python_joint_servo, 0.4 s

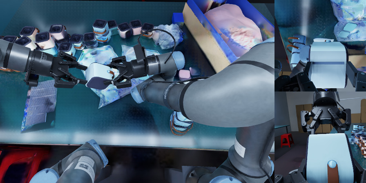R joints -53 -123 -110 48 157 -3, 394 140 304, -24 97 -4, 97 24 -4, 71. L joints -51 -69 -115 -114 49 -54, 379 208 323, 15 -73 -67, 98 21 -1, 59. Camera 94 -6 768, 45 2 -89, 4 -100 -1
right.servo_j([-0.926, -2.142, -1.927, 0.842, 2.736, -0.055])
right.gripper.move(0.071)
left.servo_j([-0.888, -1.210, -1.999, -1.986, 0.854, -0.935])
left.gripper.move(0.059)

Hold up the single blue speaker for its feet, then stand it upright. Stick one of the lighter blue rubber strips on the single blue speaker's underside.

right.gripper.move(0.054)
left.servo_j([-0.857, -1.213, -1.965, -2.041, 0.868, -0.898])
left.gripper.move(0.060)
